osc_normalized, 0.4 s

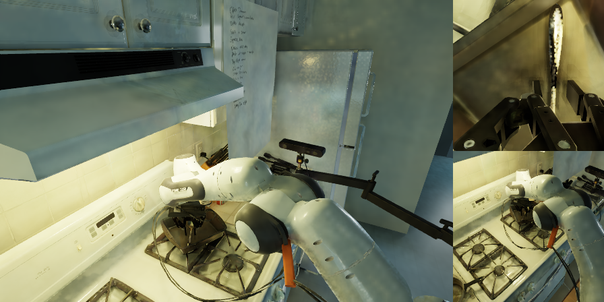R 694 -305 50, -2 1 -100, 87 50 -2, 35. Camera 175 351 763, 43 -81 -39, -88 -47 0

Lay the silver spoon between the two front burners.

[-0.003, -0.001, -0.023, -0.005, -0.002, -0.002, 0.22]
